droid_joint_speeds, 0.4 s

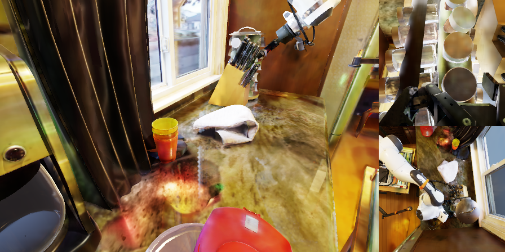R joints -22 18 -18 -100 61 132 -92, 645 -376 237, 69 17 -71, -27 96 -3, 66. Camera 207 594 376, 61 -63 -48, -72 -69 -1

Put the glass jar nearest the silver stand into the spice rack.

[0.00, 0.00, 0.00, 0.00, 0.00, 0.00, 0.00, 0.25]
